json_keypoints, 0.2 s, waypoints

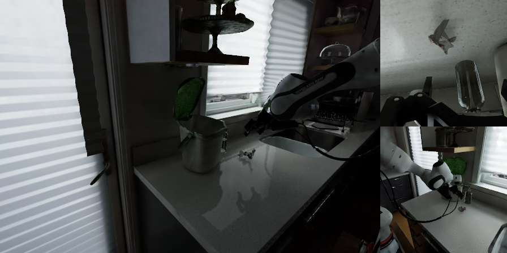R 560 -167 417, 53 -6 -84, 19 98 5, 84. Camera 50 610 720, 76 -58 -29, -60 -80 2
{"arm": {"points": [495.9, -159.9, 518.0, 550.0, -218.2, 414.2, 569.7, -116.2, 419.2]}}

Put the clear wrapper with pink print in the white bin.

{"arm": {"points": [485.9, -165.0, 511.6, 533.8, -227.8, 407.4, 557.4, -126.5, 409.1]}}
